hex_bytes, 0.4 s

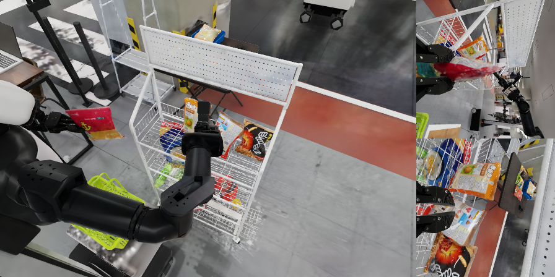R 18 800 690, 20 64 74, 98 -11 -17, 11. L -538 776 681, 98 18 3, 2 6 -100, 16. Camera 1043, 0 79 62, 100 0 0

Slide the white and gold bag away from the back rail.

7D48F595C6D383BA0FFFF7EE7BE6B68528087C2FFF
